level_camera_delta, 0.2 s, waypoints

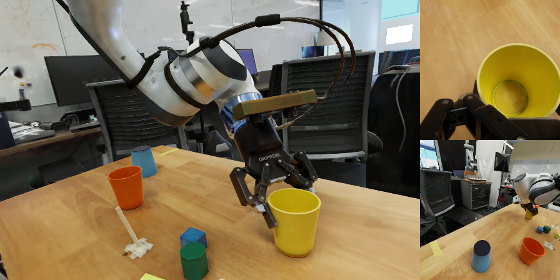R 105 238 345, 25 74 -62, -93 1 -36, 75. Camera 291, -3 27 96, 99 12 0

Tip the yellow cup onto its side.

R499498500500500501459
